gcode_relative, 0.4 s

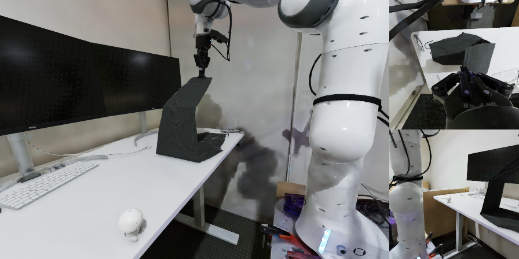R 508 -236 388, 9 -1 -100, 4 100 0, 9. Camera 133 525 300, 48 -84 -24, -87 -48 -4

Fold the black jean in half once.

G91 G1 X1.0 Y-42.6 Z-24.2 A-0.4 B0.3 C-0.9 S0.0
